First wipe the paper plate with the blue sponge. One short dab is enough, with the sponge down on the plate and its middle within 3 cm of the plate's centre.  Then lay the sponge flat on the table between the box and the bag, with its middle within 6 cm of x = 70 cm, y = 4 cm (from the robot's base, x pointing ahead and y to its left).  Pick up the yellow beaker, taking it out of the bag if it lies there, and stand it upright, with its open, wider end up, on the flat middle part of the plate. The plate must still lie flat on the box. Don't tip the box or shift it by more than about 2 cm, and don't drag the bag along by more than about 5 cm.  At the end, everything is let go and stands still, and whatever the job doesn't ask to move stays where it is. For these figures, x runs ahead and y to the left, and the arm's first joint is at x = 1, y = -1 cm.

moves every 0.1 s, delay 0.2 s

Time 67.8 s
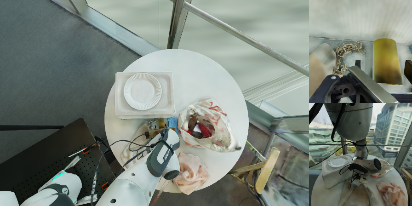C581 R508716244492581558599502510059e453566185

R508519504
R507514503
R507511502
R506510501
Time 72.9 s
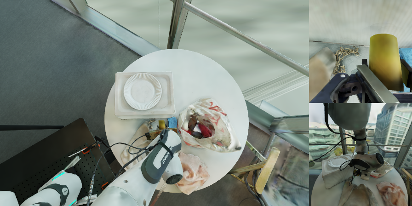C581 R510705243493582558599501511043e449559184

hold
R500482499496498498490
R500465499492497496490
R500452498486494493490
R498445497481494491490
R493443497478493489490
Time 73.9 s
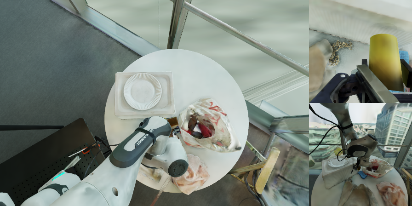C581 R513686245499594534596491528043e435546192

R484453503478494487490
R480457511479494487490
R477462517480494488490
R474469521480494489490
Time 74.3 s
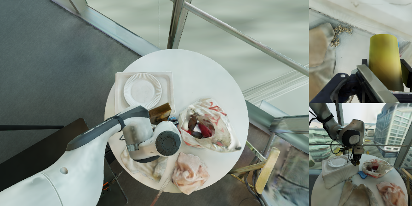C581 R511673247510599510591487540043e423539197

R474474524480494489490
R475480527480494488490
R478484530479494488490
R481489532479494487490
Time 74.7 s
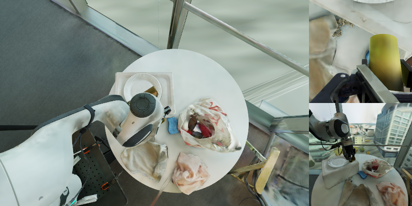C581 R504666256521597491585487552043e413537203

R484493534479494487490
R487496535478493486490
R488497536478493486490
R489497537478493485490
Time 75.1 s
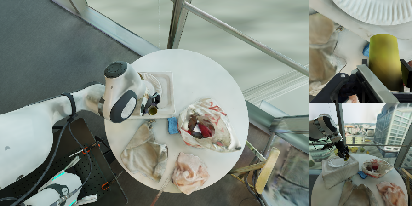C581 R496664265531592475579490561043e407539209

R489496539478493485490
R490495539478492484490
R490494540478492484490
R489499542481493485490
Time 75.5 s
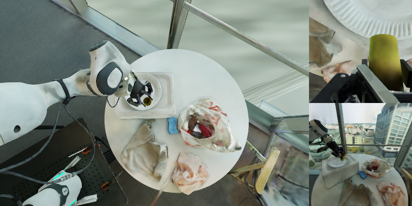C581 R490664276546578458570497571043e401548222

R489503542484494487490
R492504535489496490490
R497510524493498493490
R502512515496499495490
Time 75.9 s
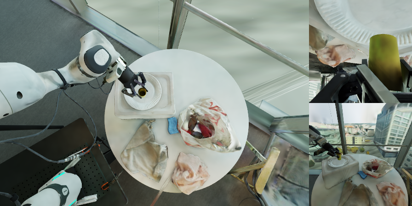C581 R485666286556566450565502576043e396557232

R504513509498500496490
R503511506499501497490
R502508506
R501506506
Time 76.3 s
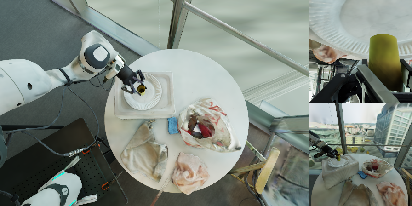C581 R484672290559562448563504577043e395566237

R500505506
R499505506
R498506505
R498506505
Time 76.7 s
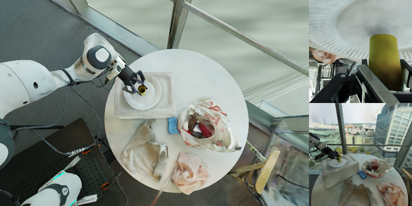C581 R485675291560560448563504578043e395569238

R498504505
R498503505
R498503505
R498503505
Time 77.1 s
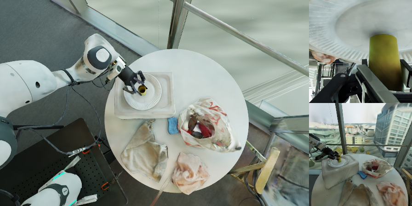C581 R485676291561560447563504577043e395570239

R498503505
R498503504
R498503503
R498503502
R498503502
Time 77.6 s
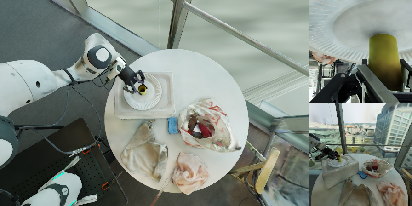C581 R485676292560560447564503577043e395571239

R498503501
R497503501
R497503501
R499502500500500501517
R501501500500500500517
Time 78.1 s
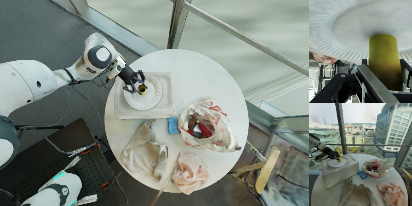C581 R485676292560560447564503577043e395571239

R501501500500500500534
R502499499500499500528
R503497498499499500520
R503495499500499500512
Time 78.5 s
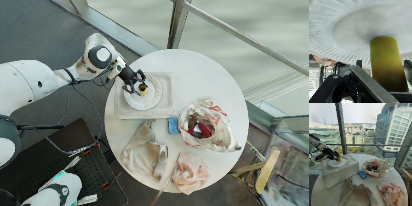C581 R484677292560560447565503576065e395572240

R503494499
R503494499
R503494498
R502495498
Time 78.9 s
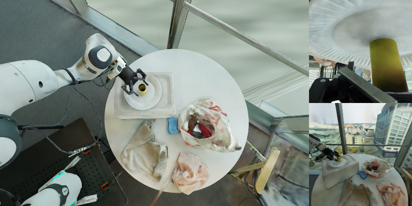C581 R484677292560560447565503576077e396572240

R501495498
R501495498
R500495498
R500496498
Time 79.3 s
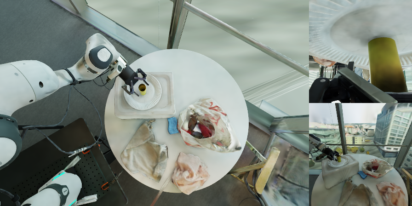C581 R485677292560561448565502576077e396572240

R498494498
R496491499
R493483503
R490477505
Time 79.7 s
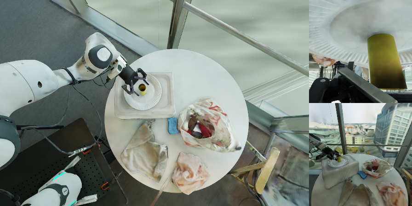C581 R485675292560561448564502576077e396570239

R485464507498500499505
R482454508498500499505
R481445510498501499507
R481441511
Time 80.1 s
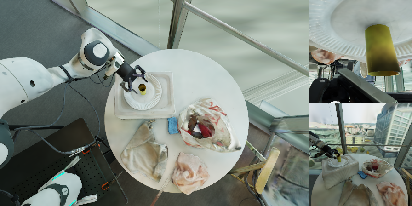C581 R483669295560562449564502577080e394568238

R486457507
R492475503
R496491499497501500500
R499500497497501499500
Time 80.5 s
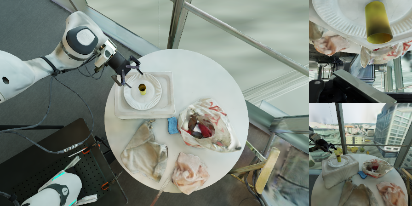C581 R478653299560562450563501577085e392562235

R499502498497501499500
R499502499
R499502501
R499500503
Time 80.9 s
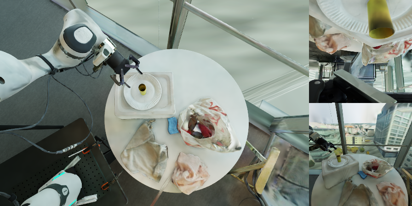C581 R478653297560561448564503577085e391561235

R500499504
R501498503
R501499502
hold
